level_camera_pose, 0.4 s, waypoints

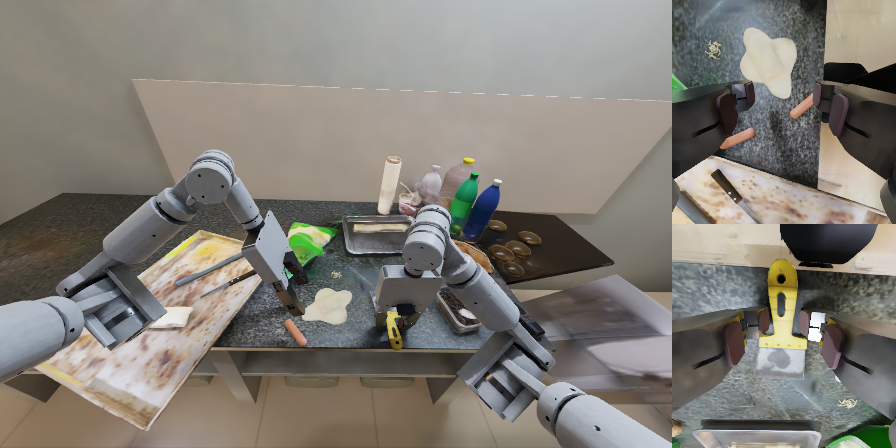R 209 712 402, 0 100 5, -100 0 0, 54. L -88 614 442, 34 94 0, 0 0 -100, 102. Base. Camera 724, 2 60 80, 100 -4 0
R552678350500600505400500500054 L478653360534594500500500400102 B500500500

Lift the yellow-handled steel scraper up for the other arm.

R553678350500600504400500500038 L478653361533594500499500400101
